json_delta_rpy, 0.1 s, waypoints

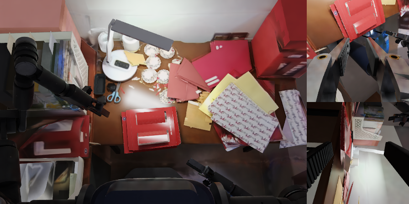R 194 -153 61, 56 83 1, -4 1 100, 75. L 347 181 273, -13 -46 -88, -28 -83 48, 27. Camera 54 0 1205, 34 -1 -94, -2 -100 0

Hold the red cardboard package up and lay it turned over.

{"right": {"position": {"x": -1.1, "y": 1.9, "z": -3.1}, "rotation": {"roll": 0.9, "pitch": 1.9, "yaw": -0.4}}, "left": {"position": {"x": 0.0, "y": -3.7, "z": 3.6}, "rotation": {"roll": -0.1, "pitch": -0.1, "yaw": 0.1}, "grip": 0.38}}
